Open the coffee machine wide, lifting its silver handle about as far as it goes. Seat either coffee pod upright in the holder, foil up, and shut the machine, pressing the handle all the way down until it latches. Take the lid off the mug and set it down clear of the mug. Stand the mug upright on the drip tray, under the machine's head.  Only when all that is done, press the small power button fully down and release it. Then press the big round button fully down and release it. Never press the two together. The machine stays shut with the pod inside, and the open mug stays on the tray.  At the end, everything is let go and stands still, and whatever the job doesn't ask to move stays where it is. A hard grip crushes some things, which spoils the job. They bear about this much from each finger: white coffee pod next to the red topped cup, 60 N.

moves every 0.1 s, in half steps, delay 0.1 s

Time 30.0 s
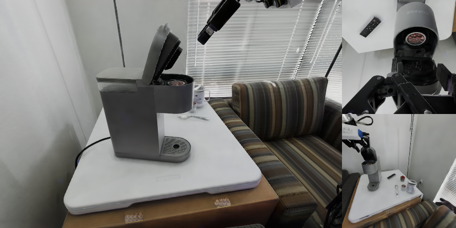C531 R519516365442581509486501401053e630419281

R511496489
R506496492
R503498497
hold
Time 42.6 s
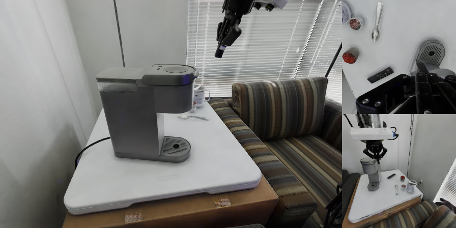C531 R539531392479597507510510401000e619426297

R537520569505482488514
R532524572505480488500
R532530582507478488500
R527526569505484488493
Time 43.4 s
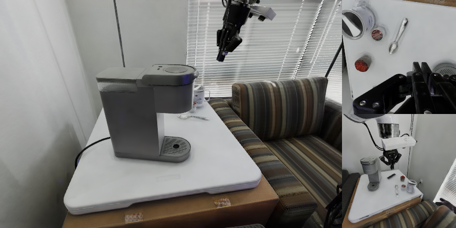C531 R545539412482598511527515405008e613433309

R502544570506486490505
R496548571506484490505
R492554577508482490500
R492546564506486490500
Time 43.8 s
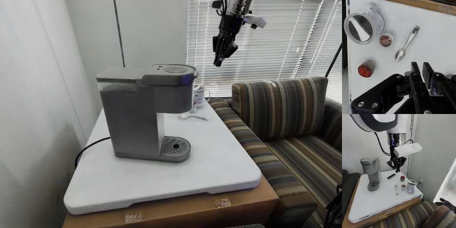C531 R545546422484598512534517407014e610440317

R489548567506486492505
R486550572506486492505
R484554579508484492500
R488544565506486492500
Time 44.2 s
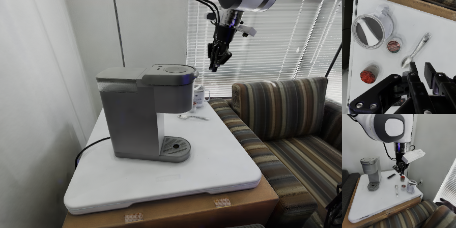C531 R543554431485598513540518410019e606449324

R487548568506486492505
R486550572506486492505
R484554579506484492500
R488544565506486492500
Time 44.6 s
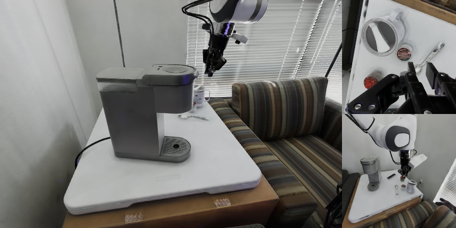C531 R541562440486598515547520414024e604459330

R489548559504488493500
R491546550504490493500
R491544544504490493500
R493534537502492493500
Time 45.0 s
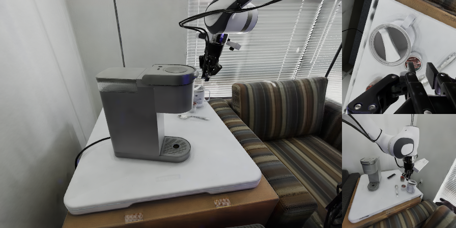C531 R539570447487598517551521417024e602470335

R497532526502494493500
R498526517501496496500
R501522512
R502518508
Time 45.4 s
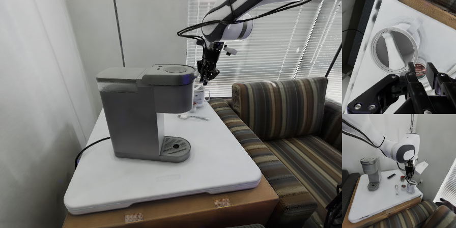C531 R539575449487598517553521418024e601476338

R502514508
R502514506
R501514504
R501512504
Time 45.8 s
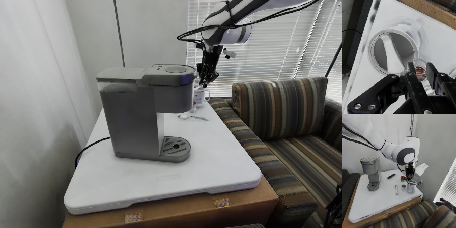C531 R539578449487598516553521418024e601479338

R502506506
R502500506
R502496506
R502494506
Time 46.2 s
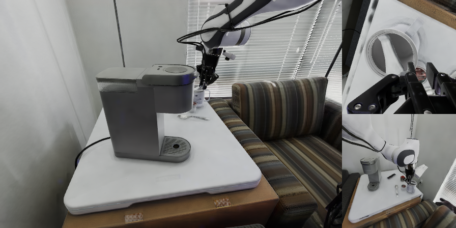C531 R539580449487598516553521418024e601480339

R502496506
R503496503
hold
hold
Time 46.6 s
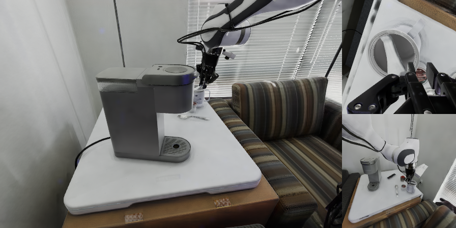C531 R539579450488598517554521419024e601480339

hold
hold
hold
R500516508
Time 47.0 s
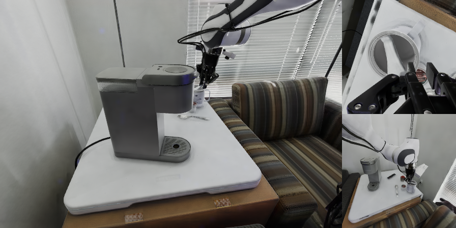C531 R539579450488598517554521419024e601481339

R500532516499500498500
R499542519
R498548517
R497542513
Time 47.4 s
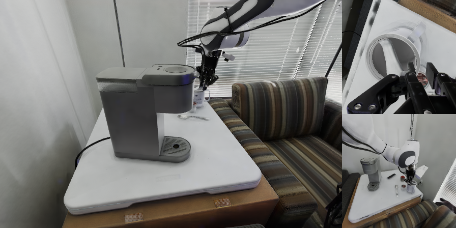C531 R539584452489598517554520418024e601485340

R496532507
R495524505
R495522503
R498522501
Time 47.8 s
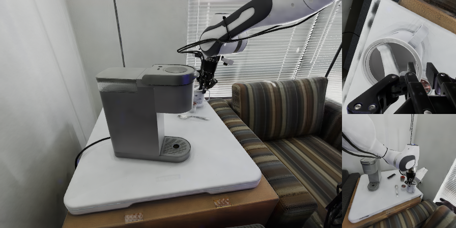C531 R539587453489598517554521419024e601489341

R499522498
R501522498500498500477
R501522496498498501477
R501522496498498501479
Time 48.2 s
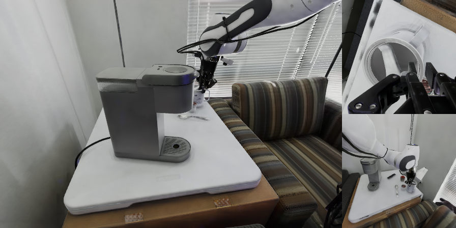C531 R538586453488598518554521419012e601490341

R502524493498498499488
R504524493498498499489
R504524493498498499489
R504524493498498499489
R504524493
R504524493
R504524493
R504524493
R504508493
R504494493
R504478493
R504460493
R504442493
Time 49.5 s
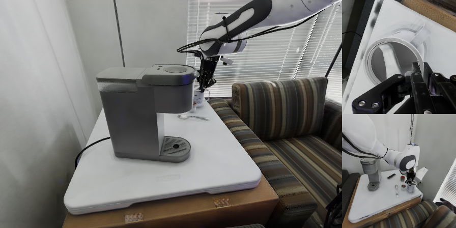C531 R539586453488598518554521419011e601490341

R502424493
R502430493
R504444491
R505464488
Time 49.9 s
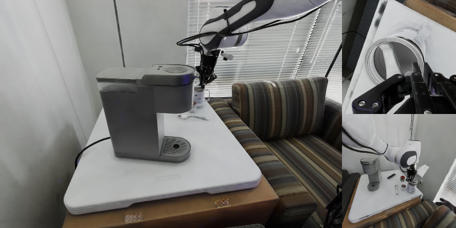C531 R538579454488598518554521419011e601488341

R507478486
R507484486
R505484486
R505484486
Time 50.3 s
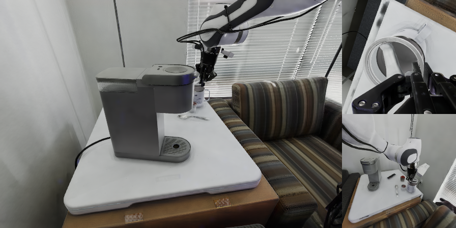C531 R538578454488598518554521419011e602486340

R505490486
R507500486
R506506490
R503508495
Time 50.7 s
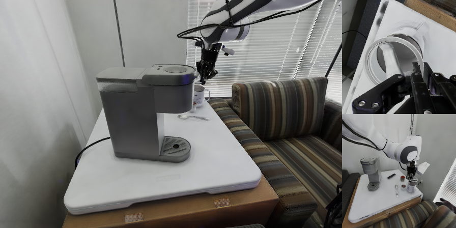C531 R539576453488598517554520419011e602483340

R500506500
R497504503
R497500505
R495500505
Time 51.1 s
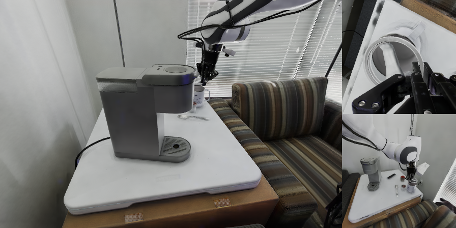C531 R539577452489598516555519419011e602482340

R495500505
R495500505
R497500505
R498500507
R498500507
R498500507
R498500507
R499502504
R499502504
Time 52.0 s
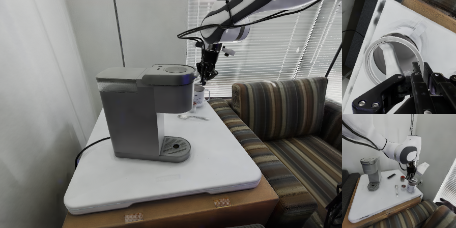C531 R539576452489598516555520419011e602482340

R499504504
R501504502
R510506477
R522506451
R535510420
R544504393
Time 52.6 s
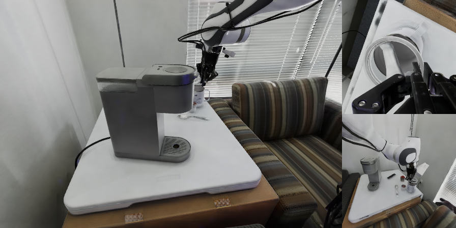C531 R539579451488597519555523419011e602479339

R550496377
R543488391
R540494386
R536502381
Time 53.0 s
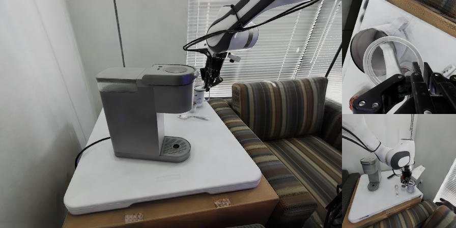C531 R543581441488598519555522419011e602468335

R535514375
R529510391
R527514391
R525516392
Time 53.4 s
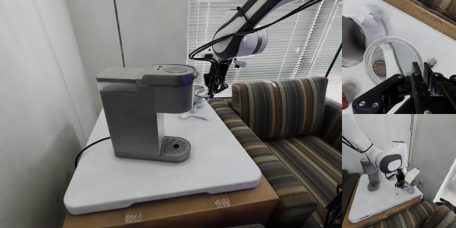C531 R546585429489598518556521420011e603460331

R525520386
R523514401496506501490
R523514399496506501490
R522514397498506501490
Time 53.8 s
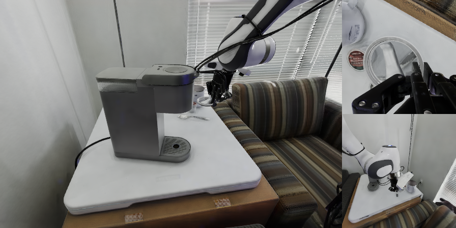C531 R547590417489598518557521421011e602457328

R522518390498506501490
R520512406498506501490
R522514403496506501490
R523516401496506501490
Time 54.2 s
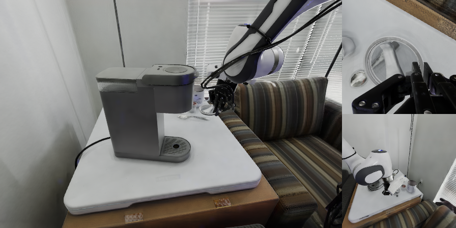C531 R548596406489598518557521421011e601455325

R523514407496508501490
R522526420498508501490
R518538435499508502490
R514542453499506502490
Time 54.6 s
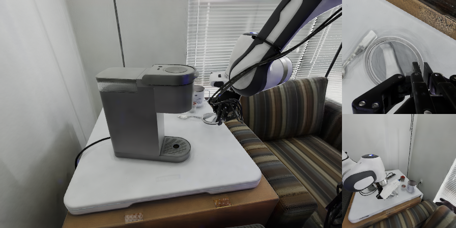C531 R550601396489598518557521421011e600455324

R513548470498506501490
R509548481498506501490
R507546488498506501490
R502530491499506502490
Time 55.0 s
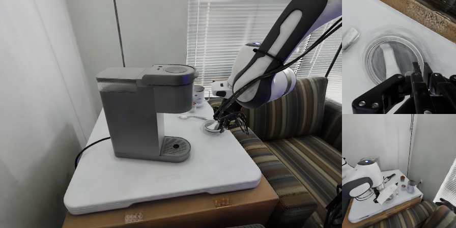C531 R551608393489598518557521421011e599457325

R498518494499506502490
R498510494497506503516
R498510494497506503516
R500510494497506503516
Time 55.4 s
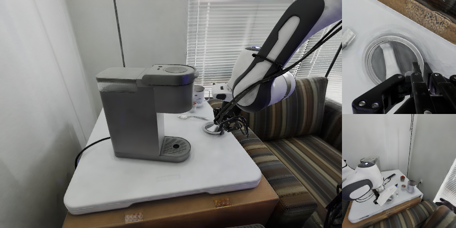C531 R551609394489598518557522421018e598458326

R502512491496506501508
R505514488496506501500
R505514488
R505514488
